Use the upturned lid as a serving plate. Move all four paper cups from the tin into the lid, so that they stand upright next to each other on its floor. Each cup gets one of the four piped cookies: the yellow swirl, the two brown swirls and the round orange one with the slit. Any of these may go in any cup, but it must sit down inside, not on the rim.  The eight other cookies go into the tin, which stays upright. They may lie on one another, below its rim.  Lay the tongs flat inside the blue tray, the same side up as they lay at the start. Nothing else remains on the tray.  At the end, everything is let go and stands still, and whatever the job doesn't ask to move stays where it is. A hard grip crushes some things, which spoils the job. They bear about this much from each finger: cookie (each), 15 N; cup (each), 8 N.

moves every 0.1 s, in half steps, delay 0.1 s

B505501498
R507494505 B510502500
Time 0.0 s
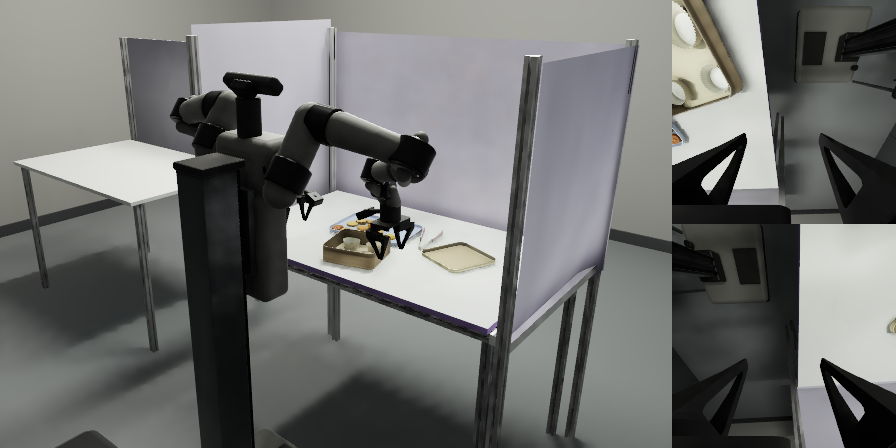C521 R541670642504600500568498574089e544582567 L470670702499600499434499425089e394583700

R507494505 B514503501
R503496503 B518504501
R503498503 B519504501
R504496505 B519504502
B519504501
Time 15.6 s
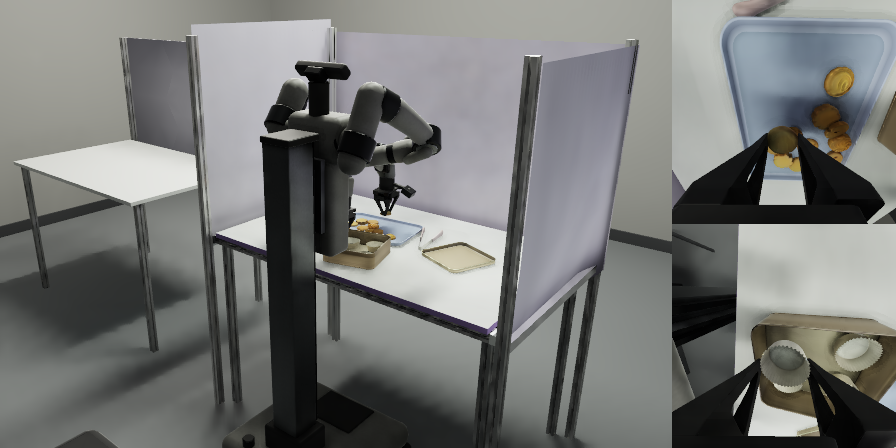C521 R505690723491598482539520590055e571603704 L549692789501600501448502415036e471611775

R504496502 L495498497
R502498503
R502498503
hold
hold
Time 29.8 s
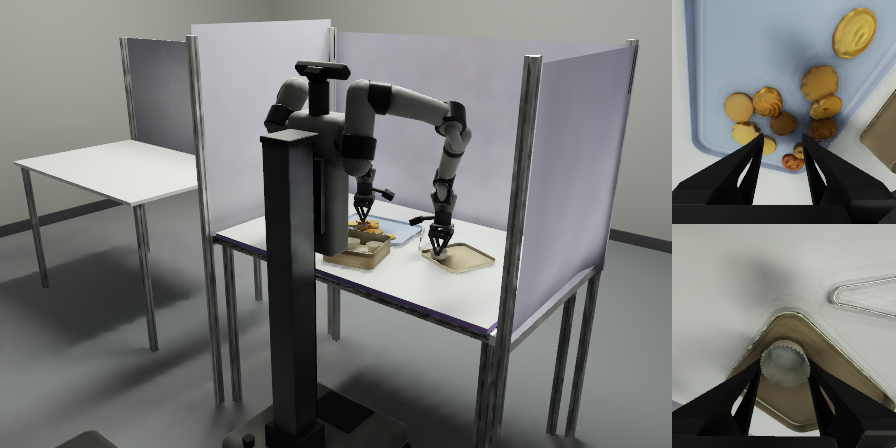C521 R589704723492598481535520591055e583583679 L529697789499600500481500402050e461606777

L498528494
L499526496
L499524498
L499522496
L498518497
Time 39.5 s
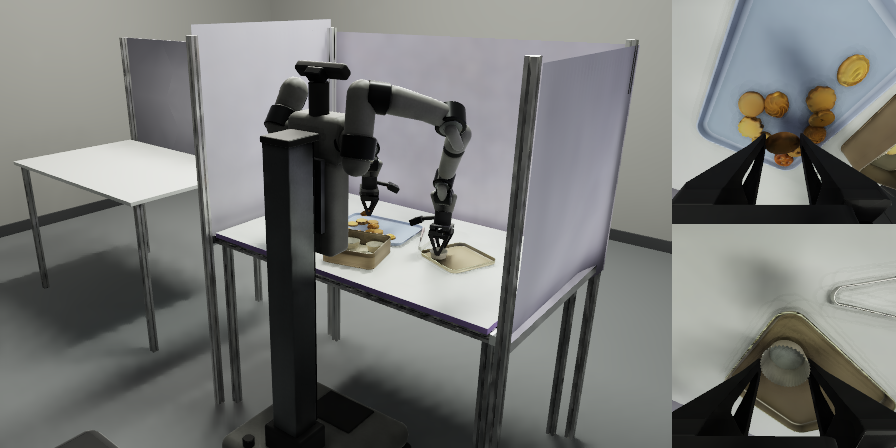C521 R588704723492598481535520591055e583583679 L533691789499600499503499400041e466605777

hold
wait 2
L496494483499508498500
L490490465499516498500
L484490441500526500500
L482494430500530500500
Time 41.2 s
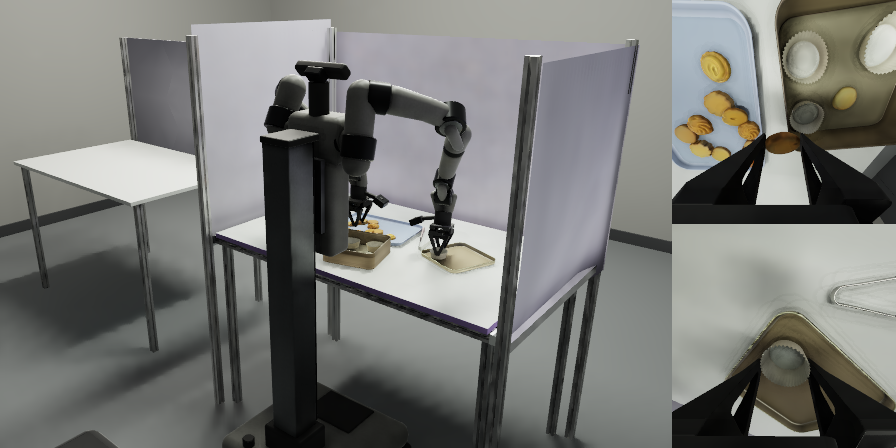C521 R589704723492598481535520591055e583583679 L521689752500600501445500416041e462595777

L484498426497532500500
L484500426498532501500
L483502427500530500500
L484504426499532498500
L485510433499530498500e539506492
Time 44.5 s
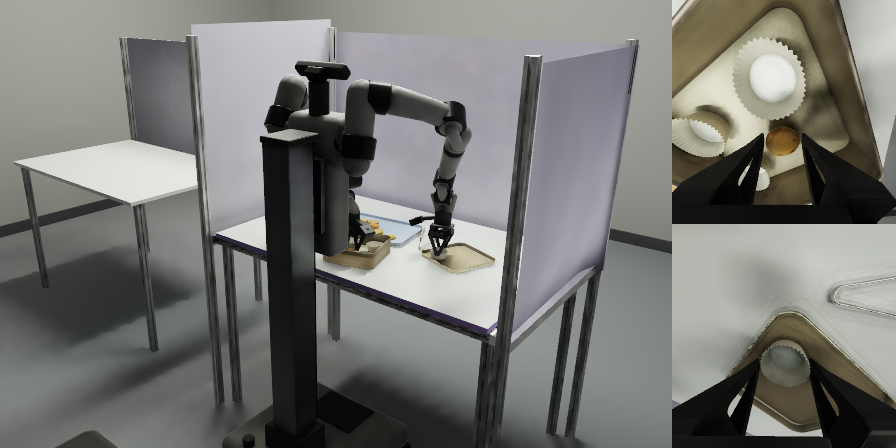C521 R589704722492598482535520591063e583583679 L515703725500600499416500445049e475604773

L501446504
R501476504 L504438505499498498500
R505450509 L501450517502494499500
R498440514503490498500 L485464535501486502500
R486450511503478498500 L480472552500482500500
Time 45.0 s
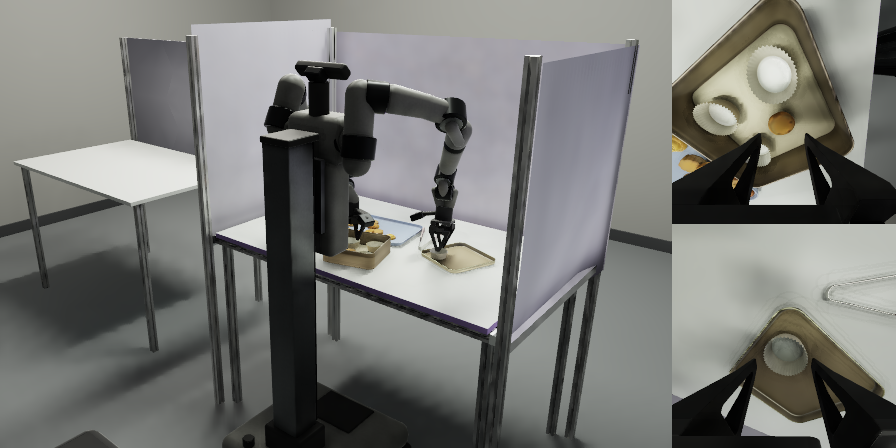C521 R589698724492598483535519592067e583579678 L514693725500600499417499444053e472598774

R459464510504468499500 L476480570502478499500
R449472513506464498500 L476484573500478500500
R439478520509460498500 L478488572500478500500
R439484526510460500500 L483490575502478499500
R434490527508460501500e496494508 L487494577502478499500
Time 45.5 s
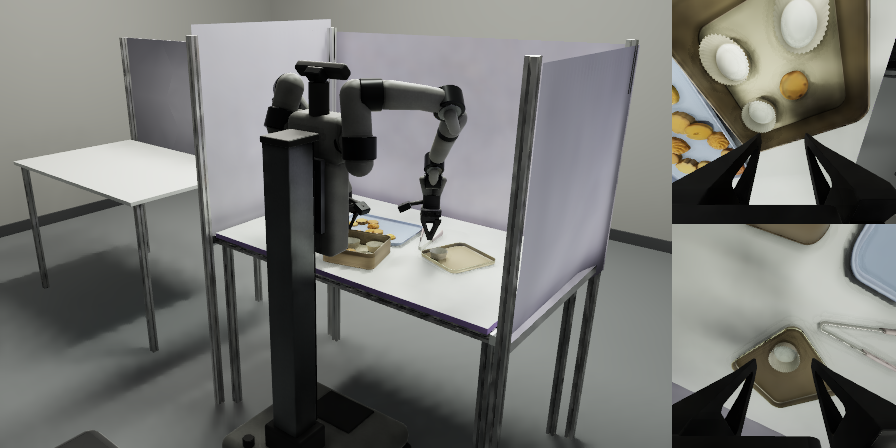C521 R579690727498599486508514599067e580571677 L508689740499600499428499430053e459587775

R435494524508460501500e498498507 L491496582503476500500
R434498520507460502500 L496494582502476499500
R435496524508460504500 L500496580502476499500
R433496525510460503500 L501496578502476499500
R433498522508462501500 L509496575502476499500
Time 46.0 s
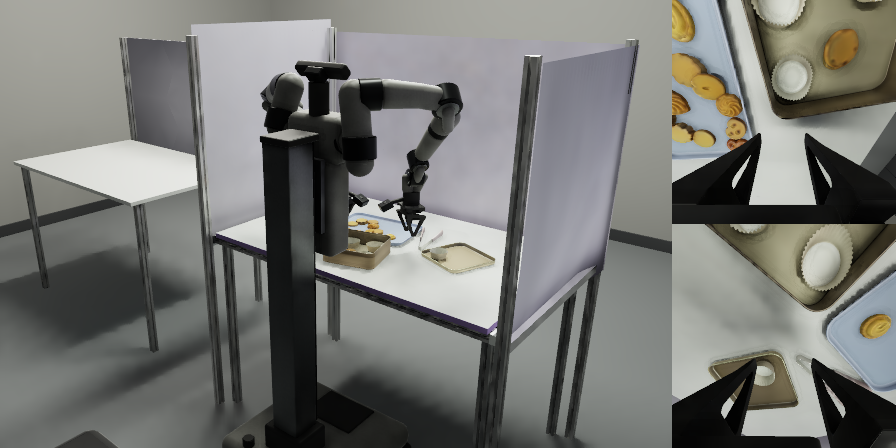C521 R563689732500600493475507597067e579570680 L506689759499600500443499418053e451581774

R434500520507462502500 L512496570499474498500
R433498522507462505500e498510517 L516498572499474498500
R437498520507462505500e500514516 L520500566497476500500
R435498521507464505500 L521502562497478500500
R433502515505464506500 L529500562498478501500
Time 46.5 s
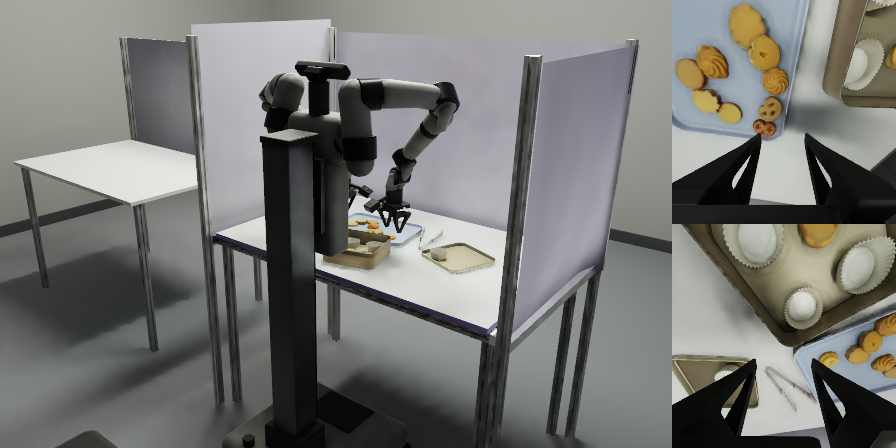C521 R550688737500600500446500584067e577571685 L509689778500600501463501407053e450582774

R431502516505462506500 L532502556497478500500e519528511
R433500518505462506500 L537502553497478500500e522530511
R432500521505464506500 L536506551498478501500
R435500521505466509500 L539508548498480501500
R438500519503466507500e493518526 L545504543497482500500
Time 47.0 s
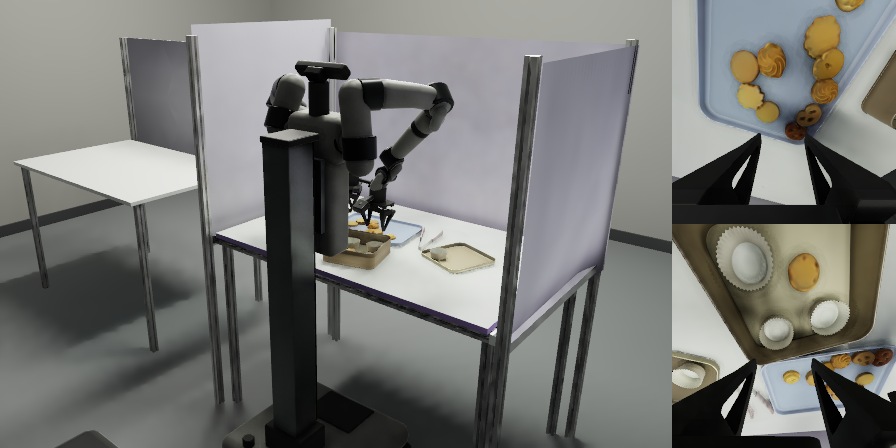C521 R534688741495600503422495563067e574572692 L517689793499600501481501402053e456587777

R463502514504480505500 L527504524497488500500
R468502511502484503500 L525506518499490498500
R471502508500482503500 L526508520497490500500
R468502508501480504500 L530504525499490498500
R476502509502488503500 L522502515499494498500
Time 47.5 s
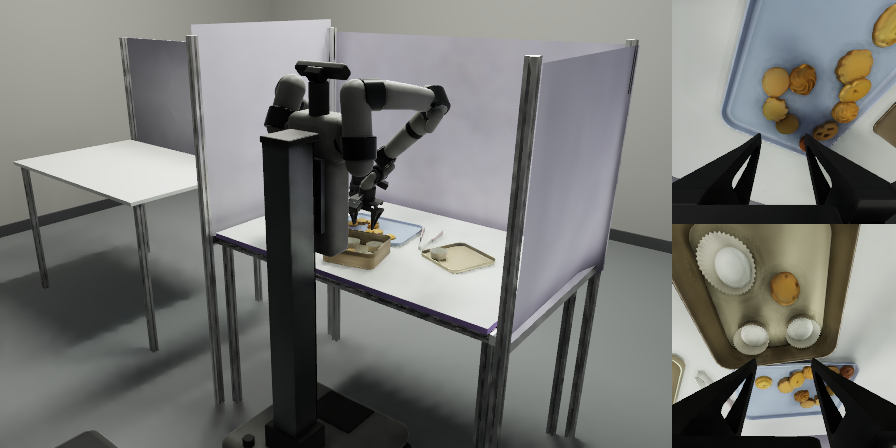C521 R525688743491600503412490547067e573574697 L524690801500600501492501400053e463592777

R481506508501490502500 L516508510499494498500
R481510508501490502500 L510512510497494500500
R482508509501490504500 L510512510497494500500
R485506504501494504500 L509506505
R494506505 L507506502
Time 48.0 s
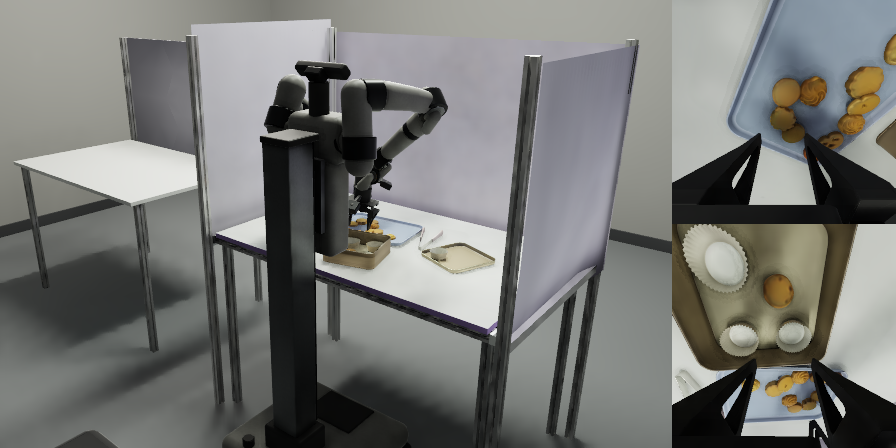C521 R522689745489599503409489540067e571576699 L527693803500600500497500400053e467595777

R494508502 L503508500
R494510502 L501508502
R495510504 L504508502
R497510505 L505508503
R498508504 L504506502
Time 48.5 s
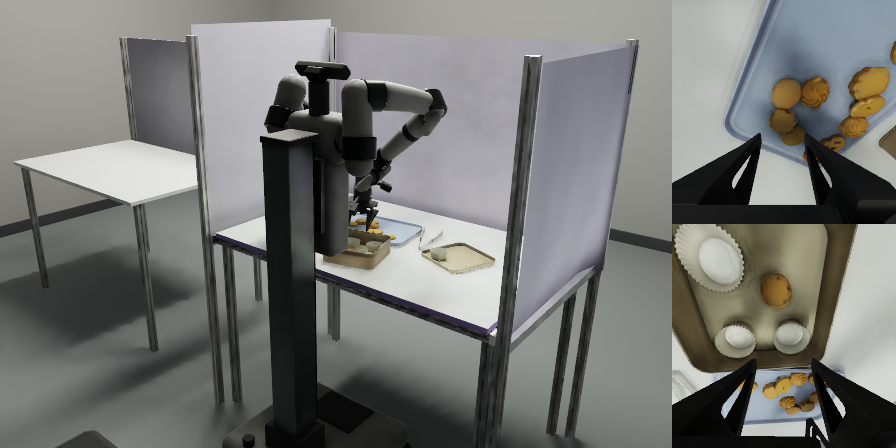C521 R521690745489599503409488539067e571577700 L527695803499600499497499400053e468596777

R497504502 L504502502
R497502502 L505498503
R495502504 L505498503
R495502504 L505498503
R497502502 L505498503
L502498503
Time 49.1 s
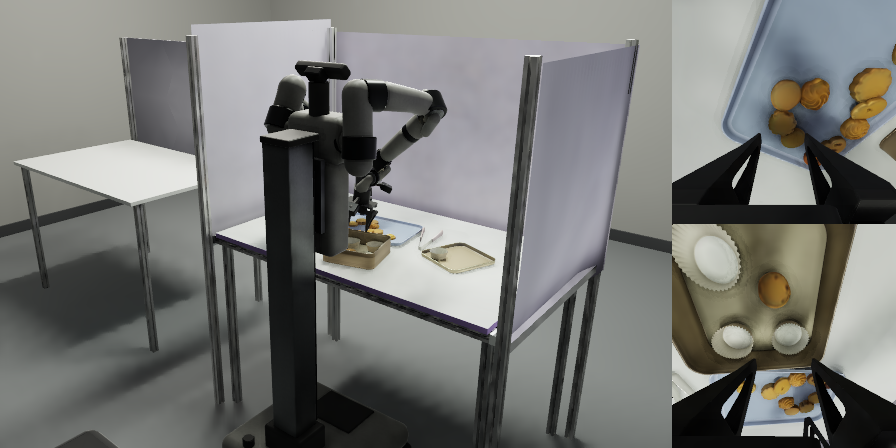C521 R520690745488599504409488539067e571578700 L527696803499600499497499400053e468597777

hold
hold
hold
R492520493499500498511 L498516501501494502500
R486538488500500497511 L498528501501490502500
R482540484499500498506 L495532497501490502500
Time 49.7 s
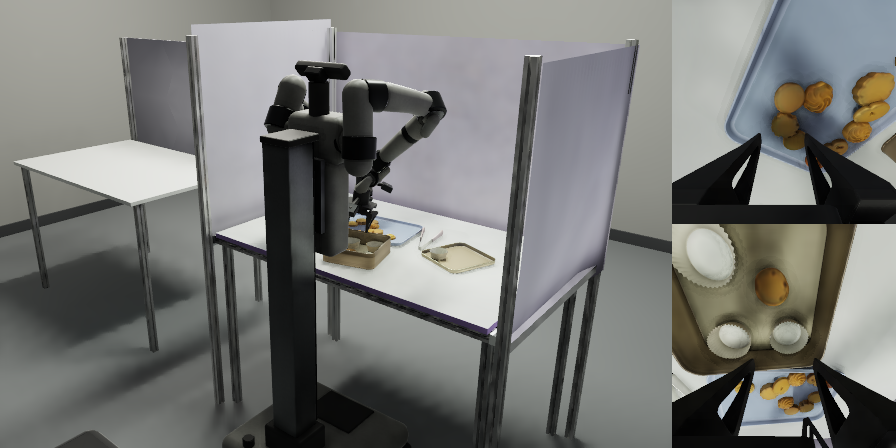C521 R520692746489599505409488539074e571579701 L528697804500600500499500400053e469598777

R486532488 L494528492
R491524502 L498520497
R493522503 L499516498
R493516498 L502512499
R498514497 L501512502
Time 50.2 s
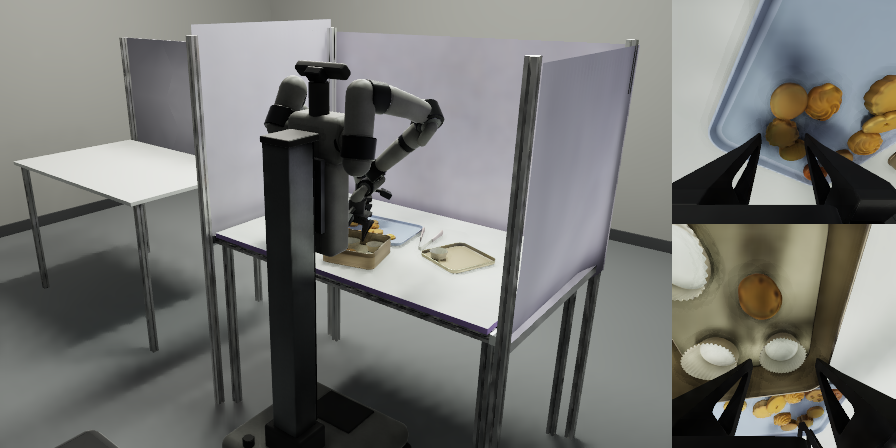C521 R516699745488599505409487540077e570586704 L527702803499600499503500400053e470602777

R500514497 L500510503
R500514497 L500510500
R501514494 L500508500
R500512497 L500508500
R502512496 L501510502
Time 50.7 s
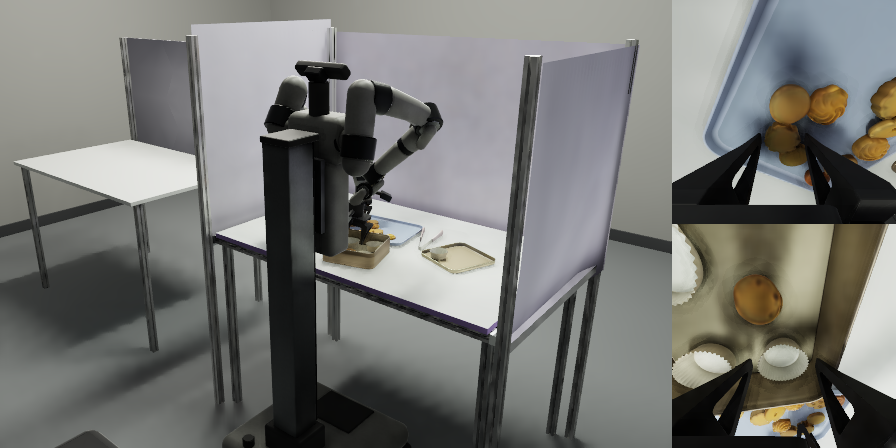C521 R516702745488599505409487540077e570588705 L527704803499600500503500400053e470603777

R502510496e506516495 L501508502
R502510496e506514495 L500504500
R504508492
R510506490
R510506490
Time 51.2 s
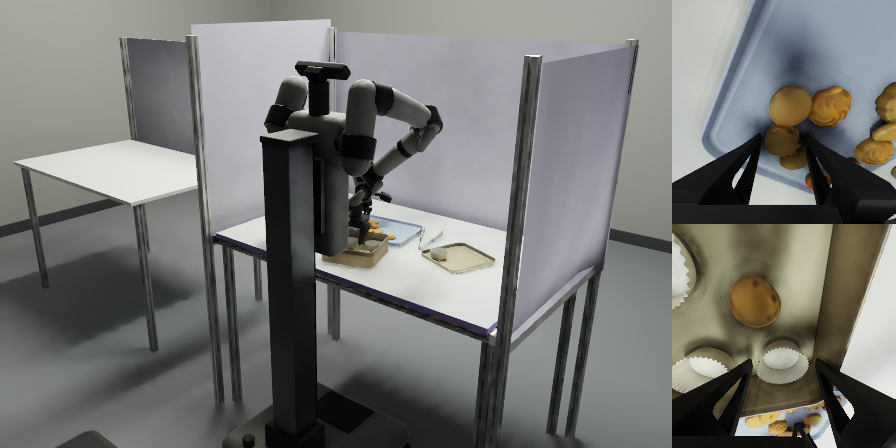C521 R514702746487599506409486539077e570590705 L527706803499600500503500400053e471604776

R510506490
R510506490
R510506490
R510506490
R510506490498500497480 L500500500500500500485
R511506491498500497480 L500500500500500500485
R508504494498500497490 L500500500500500500492
R504502499
R504502499
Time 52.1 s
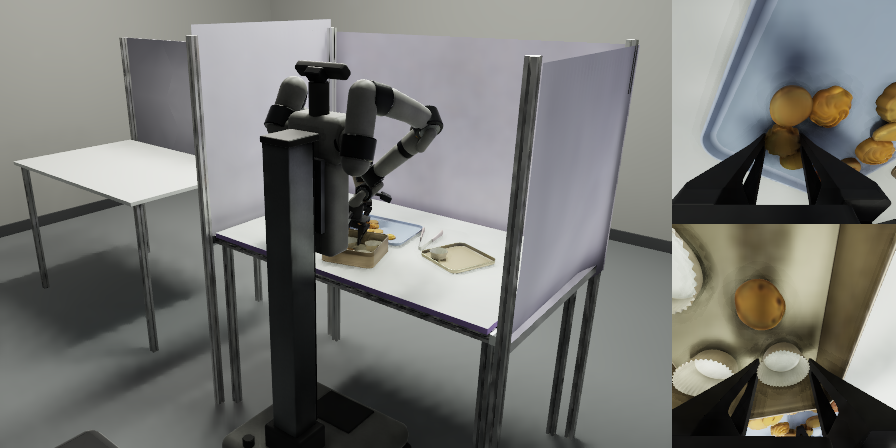C521 R515703746488599505409487539059e570590705 L527706803499600500503500400041e470604777

R504502499
R504502499
R504502499
R504502499
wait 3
R505472496 L503472498
R506444495498502501500 L506442498
R503424495 L510422500
R504422505 L505420509
R501450504 L501452504
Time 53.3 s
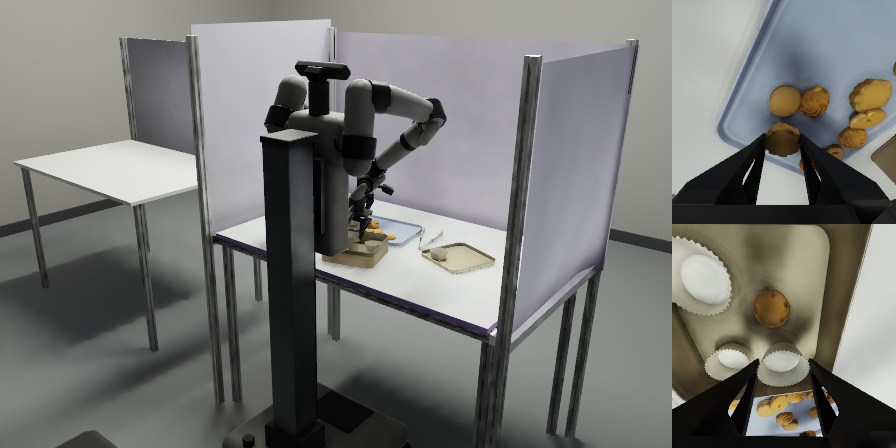C521 R516695743489599503409489540059e572584702 L529696802500600500503500400041e469599777

R498478504 L500480503
R496492501 L497496500
R492494499
R492494499
R490494500
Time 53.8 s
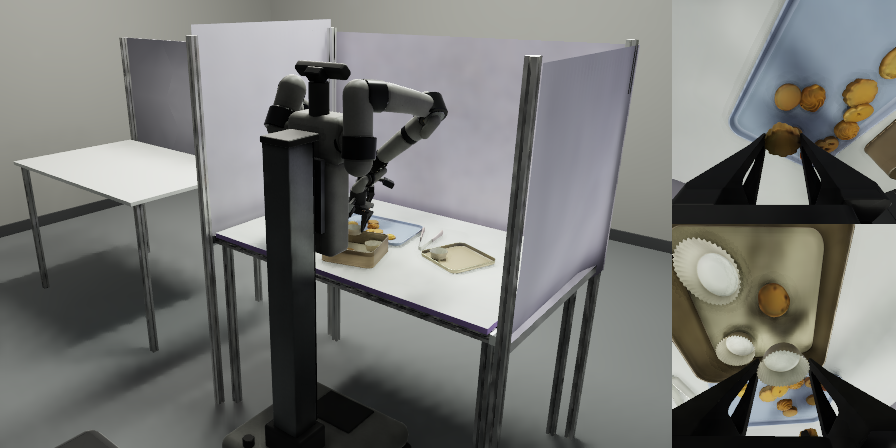C521 R518691744490599504409489540059e572579700 L529691803500600501503501400041e468596777

R494496499
R496498501
hold
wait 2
R514490499502504499500 L484494487500506500500
R530482496502510499500 L469488474500514500500
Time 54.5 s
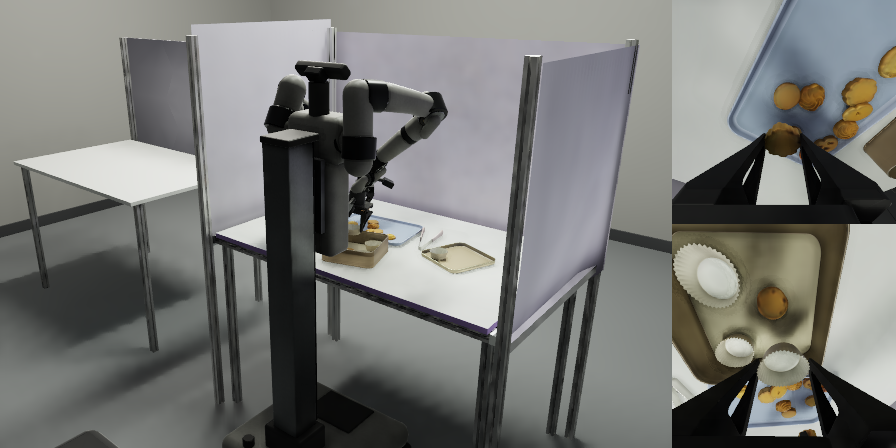C521 R517690743489599503409488540059e572579699 L529691802500600500502500400041e467595777

R559484497502516499500 L453488463500518500500
R576490496502520499500 L450490463502518499500
R579494493502522499500 L451492457502520499500
R579494493502520499500 L453494453500522500500
R578500489499520498500 L461494454502522499500
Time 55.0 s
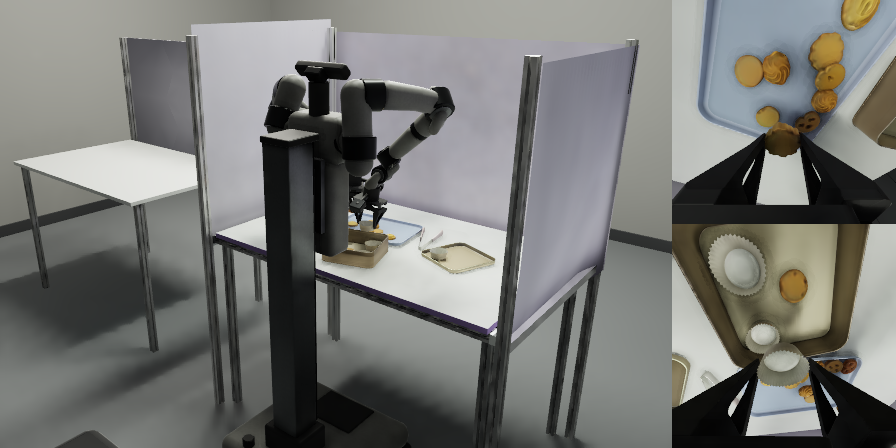C521 R530687742489599506416488552059e576574691 L517689790500600499486499401041e456589777

R579500490499522498500 L467494452502522499500
R583502492502522499500 L473496447502524499500
R584502490502520499500 L478496446502524499500
R584502490499522498500 L486496444503524498500
R581500492499522498500 L491498443502524499500
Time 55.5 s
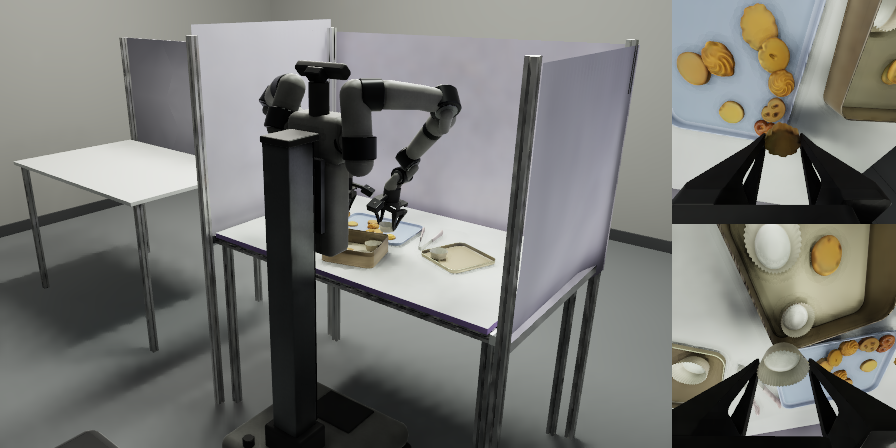C521 R548687740490599507426488566059e579572683 L509689776499600499466498406041e450585775

R579500493502520499500 L499498442502526499500
R581500492502520499500 L505498442502524499500
R581502492502522499500 L511500443502524499500e512514503
R579502490502522499500e512508470 L515502442502524499500
R577502490500520500500e510510471 L517506441500522500500
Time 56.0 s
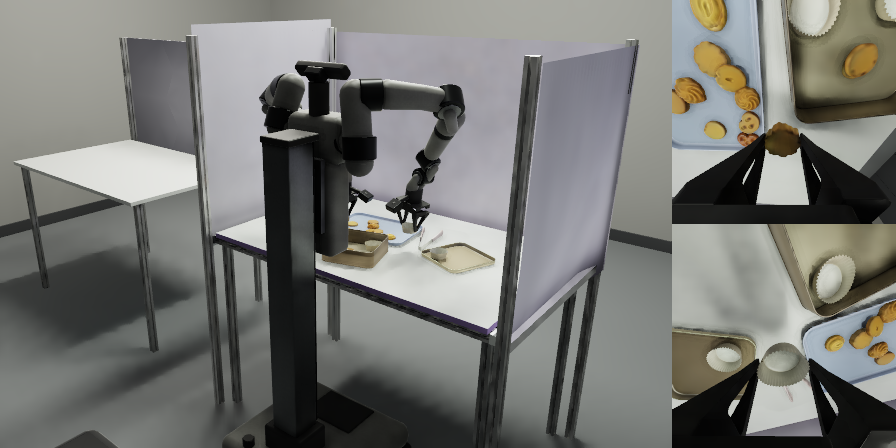C521 R566686737493599509438489577059e580571676 L509688762500600500448500415041e451584775

R577504487499520498500 L519508437500522500500
R577508484499520498500 L524508440500520500500
R574506487500520500500 L525510442497520500500
R574508490500522500500 L526514446497518500500
R572510488500522500500 L526516449500518500500
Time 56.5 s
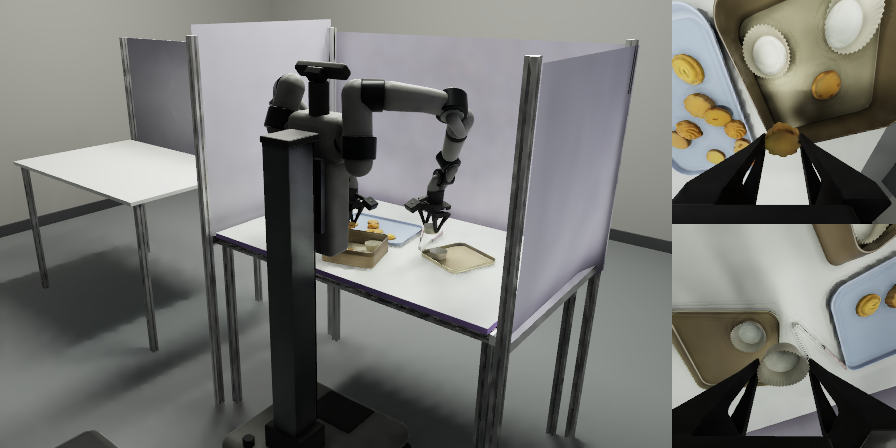C521 R584686735495599509451489587059e582573672 L515689748500600500435500424041e459590776

R570514488500520500500 L523520458500516500500
R570518488500520500500 L518524471500514500500
R564528490500520500500 L508534488501508502500
R555534489500518500500 L501540494
R531528491501510502500 L498530497
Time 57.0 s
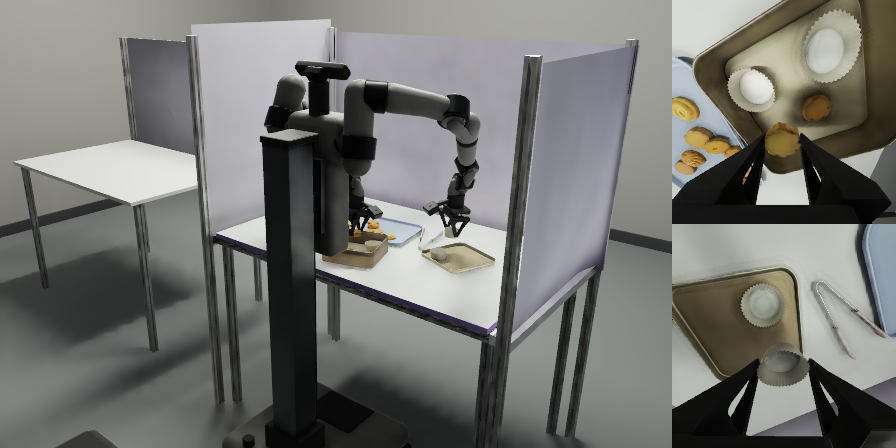C521 R601690733497599510467489594059e584577671 L519694740500600500427500432041e467596776

R513532497501508502500 L499526498
R508534504501506502500 L503528500
R511538501500508500500 L500530500
R507528499 L499522496
R504522502 L502518499
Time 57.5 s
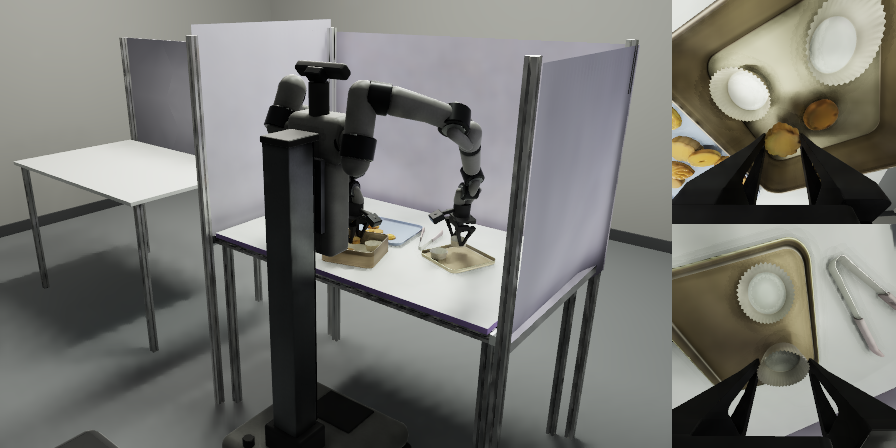C521 R605697732497599510473489596059e585583673 L518700740499600500427499432041e468600775

R504518505 L503516500
R505518503 L500516500
R501518502 L500512497
R504516502 L502512499
R505514503 L502512499
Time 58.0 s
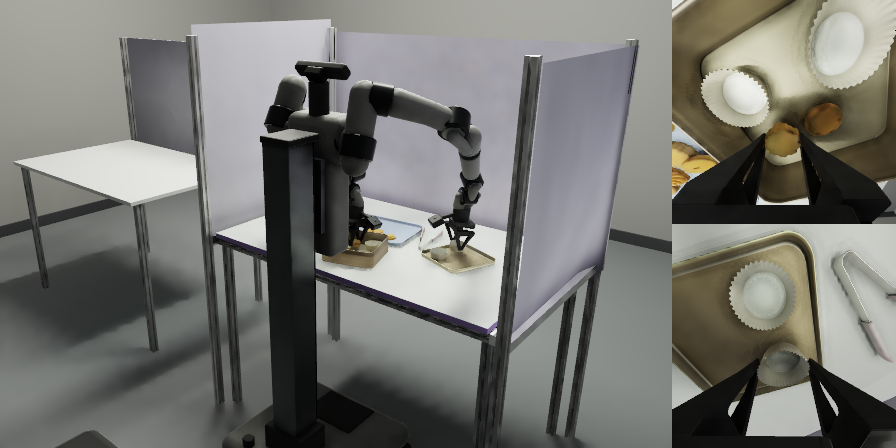C521 R605701732496599510475489596059e585586674 L519703740499600500427499432041e468602775

R507514502 L500512500
R505514503 L500512500
R504510502 L500510500
R504506502 L502506499
R505504503 L502506499
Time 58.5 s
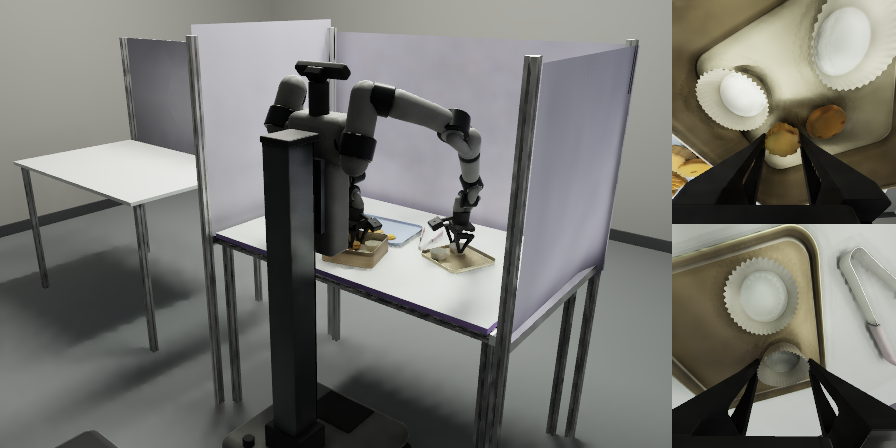C521 R604703732496599510475489596059e585587675 L519704740499600500427499432041e469603775

R505502503 L500506500
R507502502 L500506500
R503502500
hold
hold
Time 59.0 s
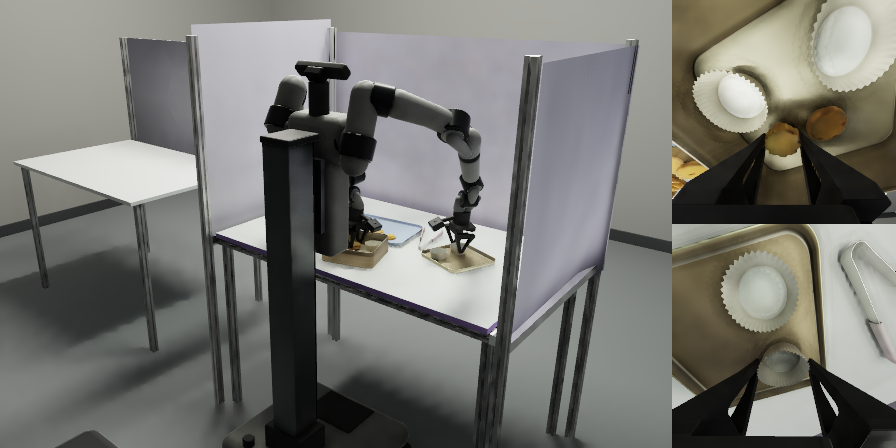C521 R605703732497599511475489596059e585588675 L519705740499600500427499432041e469603775

hold
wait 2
R500502500498500501512 L500500500499500498512
R500502500498500501512 L500500500499500498512
R500474497498500501508 L498474501500500500508
R499448493 L500446500
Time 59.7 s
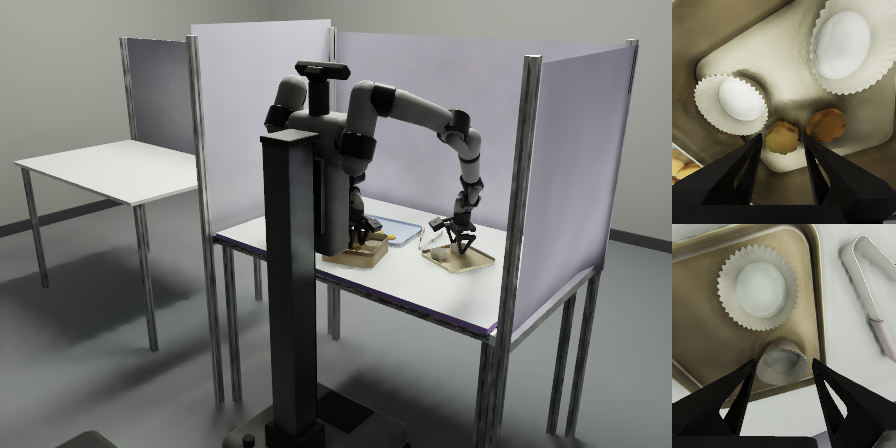C521 R605703732497599511475489596070e585587675 L519704739500600499426499432051e469602775

R493442491500504500500 L502434506
R494444492500510497500 L504438512
R463464483496514498500 L511452530500504500500
R447472481494518499500 L515464544500508500500
R435480480494518499500 L524474565503508498500
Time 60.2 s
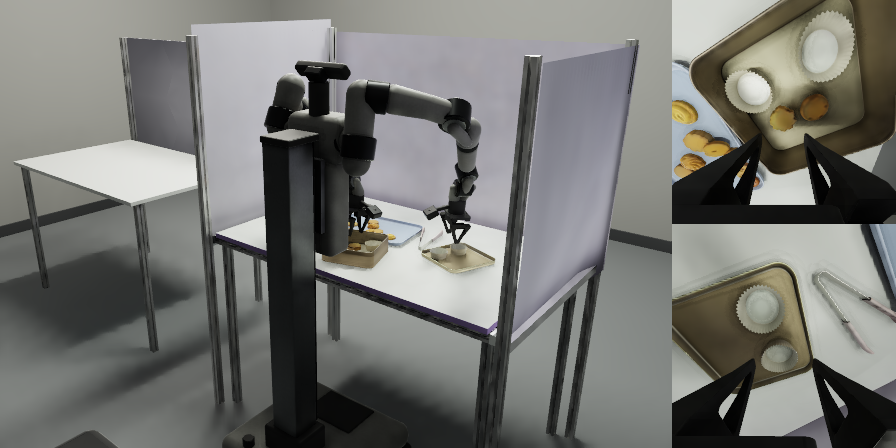C521 R599693731497599511481489598070e584579670 L520692741500600498425499434052e467592776

R441480483496518498500 L517484573503508500500
R435486480496516501500 L519488575501508502500
R434490481496516501500 L520488576503508500500
R435492480494518499500 L520492573503508500500
R433492480494518499500 L518494570501508502500
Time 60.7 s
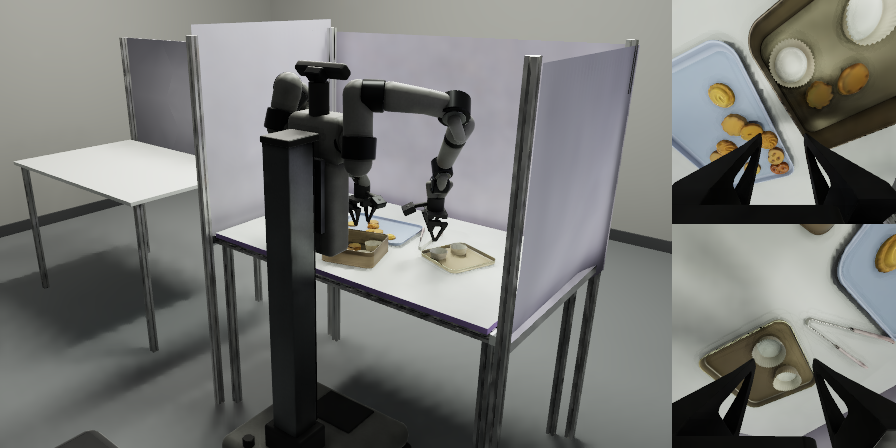C521 R582690728499600509496491600070e583573665 L526689758501600499420500441052e466581774

R433494480496516501500 L518496570501508502500
R434496481496516501500 L519494569500510500500
R432496482496516501500 L522494567500510500500
R428496486497516502500e504516502 L524494568502508499500e497504502
R423498484497516502500e508522507 L526492568502508499500e498508504
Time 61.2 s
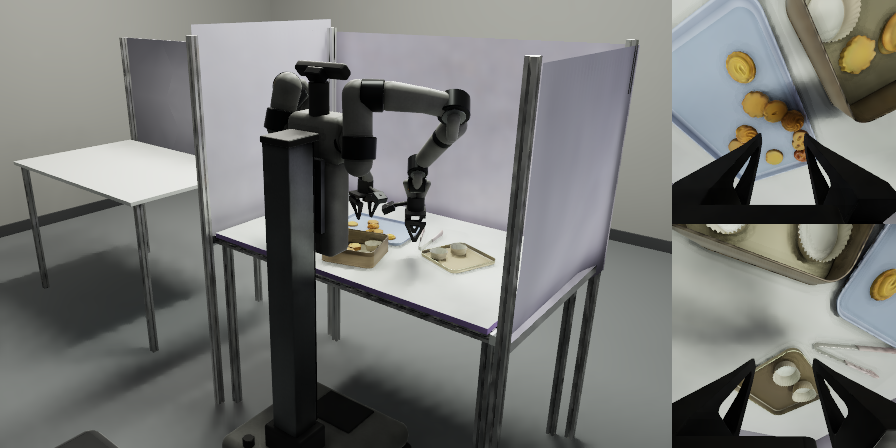C521 R566689723501600505511495599070e583573666 L529690775499600500415499447052e466579774

R423502480495516504500 L523496561499508498500
R425500483497516502500 L516502559498508501500
R420498487498516504500 L522500559500508500500
R420498487498514504500 L525500557500508500500
R421500484495514504500 L522504554497508500500
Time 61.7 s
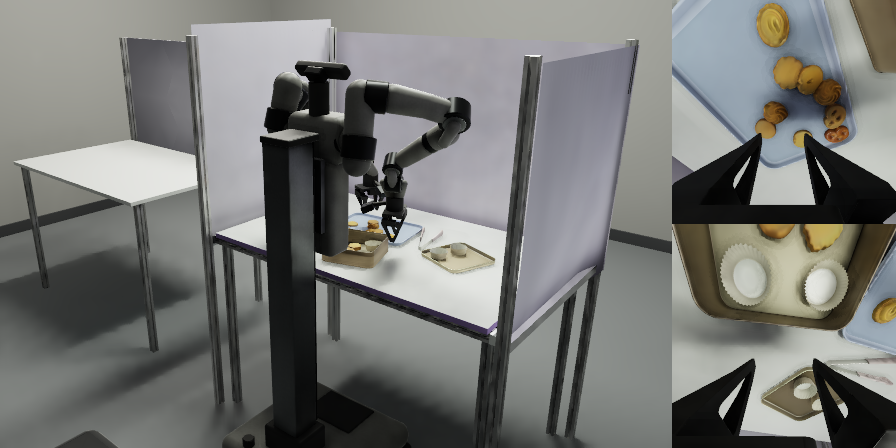C521 R549688719502600502526497596070e584580669 L534690792500600501411500454052e468582775

R423500484495514504500 L519510549497508500500
R430500486497512505500 L515512542498506501500
R447500488497508505500 L512510524498504501500
R457500491498508504500 L509508508
R463500492500508503500 L506506501
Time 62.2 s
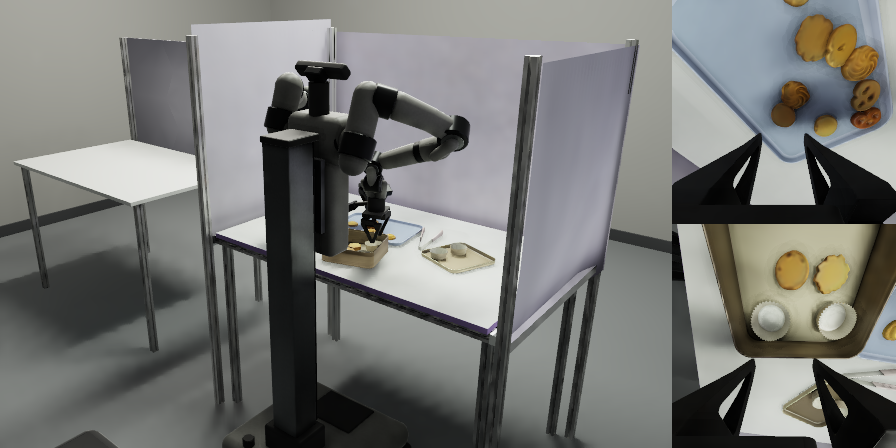C521 R535688717501600500537500593070e585593675 L538692802500600500409500459052e472586775

R461502490498506504500 L504506499
R467502491497504502500e495520519 L506502501
R475498497e495508522 L506500501
R488500502 L504498502
R501506502 L504502502
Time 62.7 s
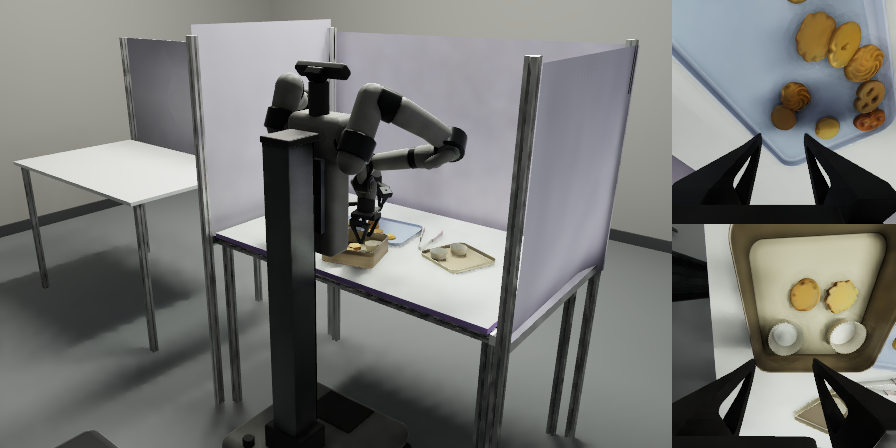C521 R526688714498600498540502591070e584601679 L538694802499600500409499459052e473588775

R503510500 L504504502
R503512500e497486512 L506504501
R501512502e497484515 L506504501
R500510497 L507502502
R502506506 L506502501
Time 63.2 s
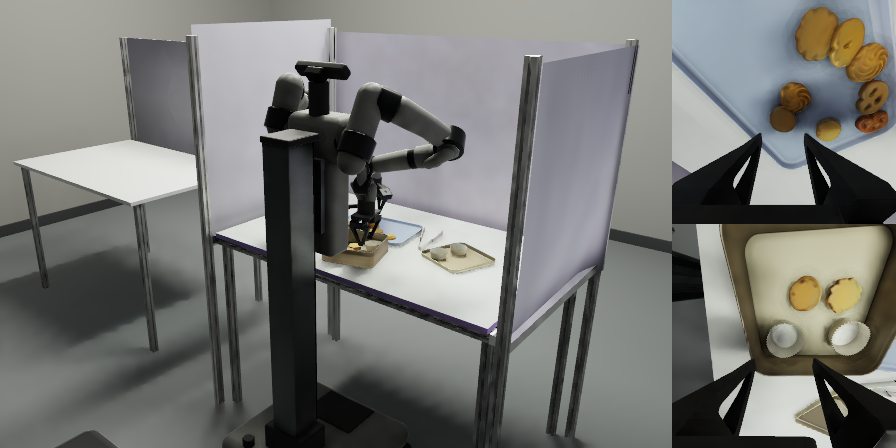C521 R527690715499600499541502591070e584600680 L537696802499600500409499459052e473589775

R501504502 L507500499
L507498502
L507496502
L505494503
L506494501
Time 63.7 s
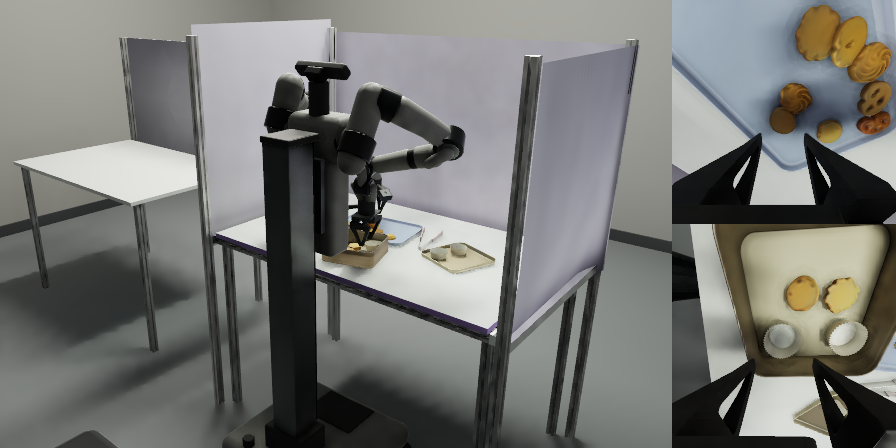C521 R527691715499600499541501591070e584600681 L537696802499600500409499459052e473589775

L506494501
L506496501
L503498500
hold
hold
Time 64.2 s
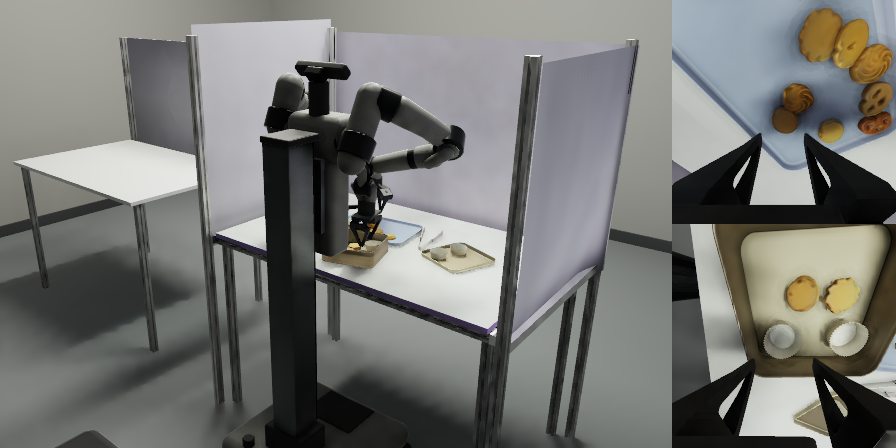C521 R527691715499600499541501591070e584600681 L538696802500600500409499459052e473589775

hold
R498506507501502502508 L499508498500502500500
R493512513501502502508 L498518497
R493524511 L495526494
R492532503 L494530492501502502500
R493534495 L497526492
R491528492e495514509 L498524497
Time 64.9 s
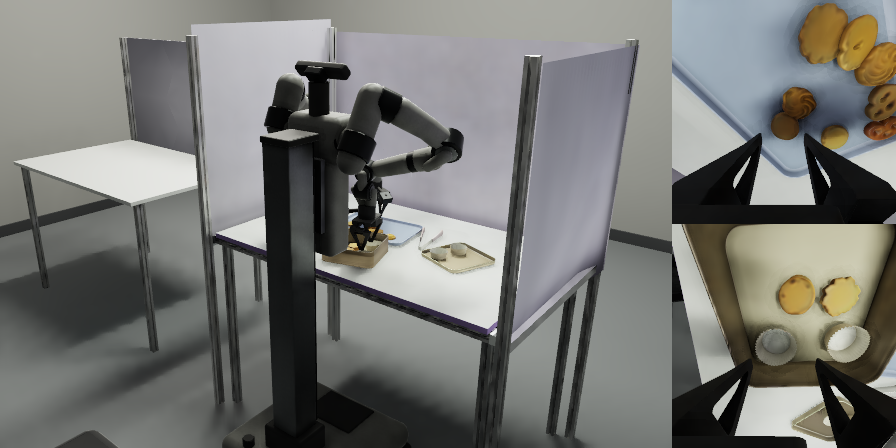C521 R528695717500600500542500591077e583603682 L539699801501600500408501460052e474591775

R488524489e495512507 L493524501
R492514493 L493518501
R495512497 L496514498
R496512501 L498514497
R496514501 L496516498
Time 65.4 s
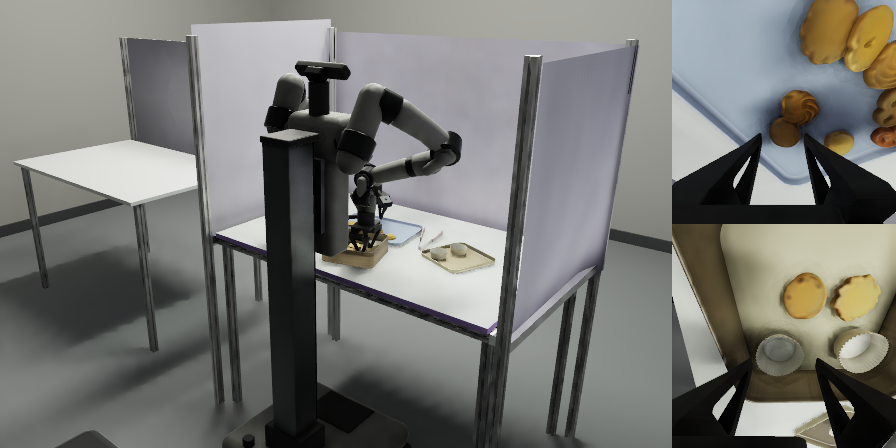C521 R527700716499600500542500591077e582605683 L538703801500600501408500460052e475594775

R493512498 L496514498
R492512496 L497514500
R493512498 L497514500
R496510498 L496512498
R496506498 L498506497
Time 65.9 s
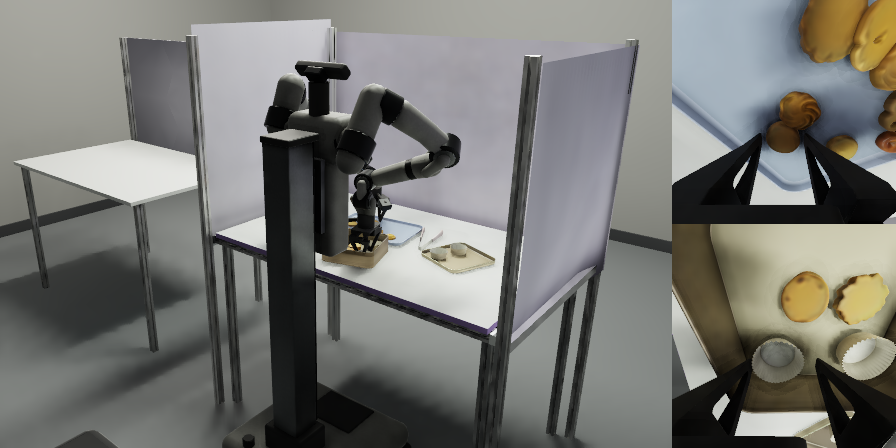C521 R527702716499600500542500591077e582607684 L538705801500600501408500460052e476595775

R496504498 L499504498
R495502497
R493502498
R493502498
R496500498
hold
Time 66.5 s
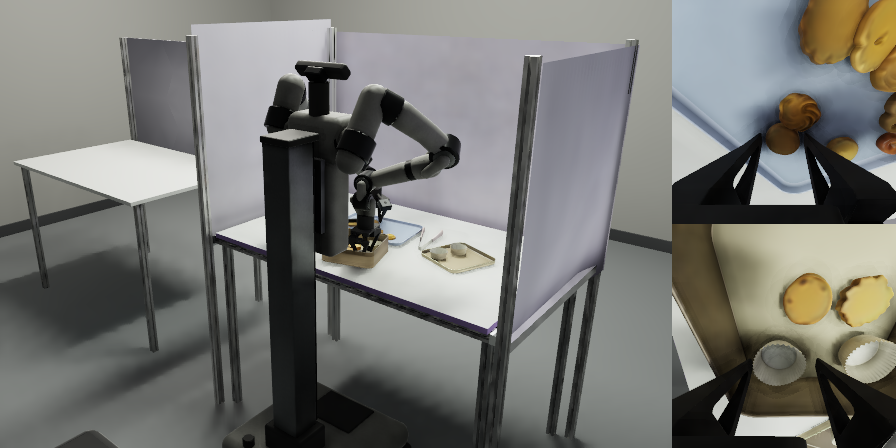C521 R526703716499600500542501591077e581607684 L538705801500600501408500460052e476596775

hold
hold
R500500500500500500481 L500500500500500500485
R500500500500500500481 L500500500500500500485
R500500500498500501490 L500500500500500500492
hold
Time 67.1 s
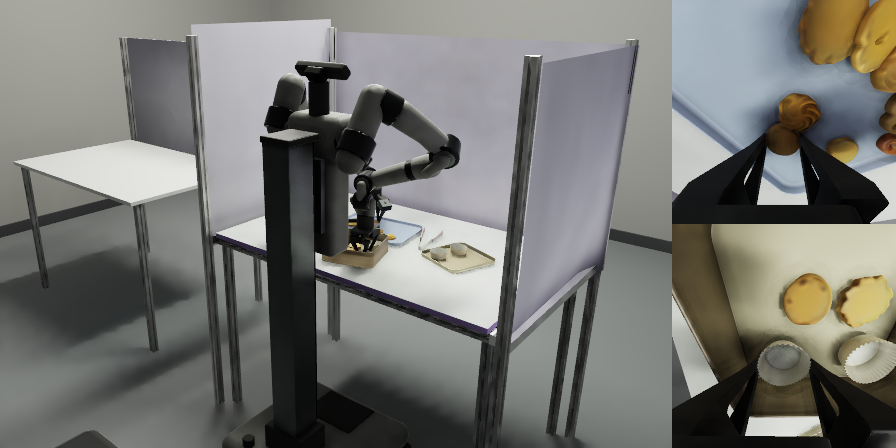C521 R526703716499600500542501591060e581607684 L538706801500600501408500460039e476596775

hold
hold
hold
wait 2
R500472503 L502472499
R499444506499500498500 L502442496499500498500
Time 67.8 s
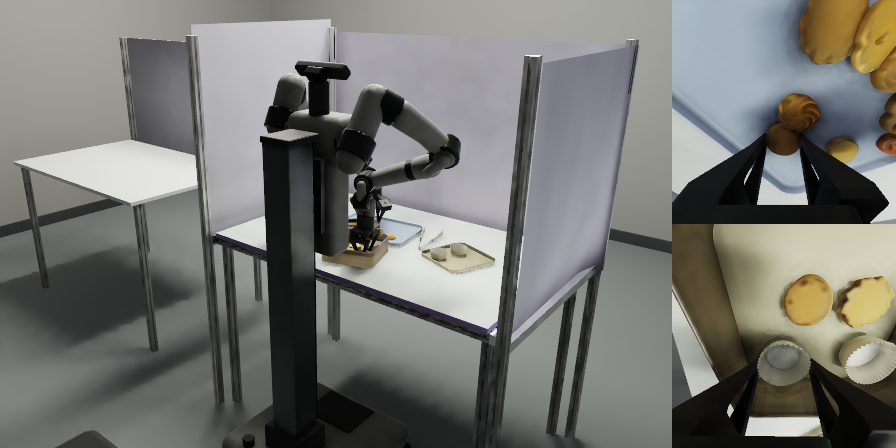C521 R526703716498600499541501591060e582606684 L538705801500600500408500461039e475595775

R501426507 L505422496
R508428514 L499420508
R509458505 L494454505
R510486500 L494482499
R506498495 L493500498
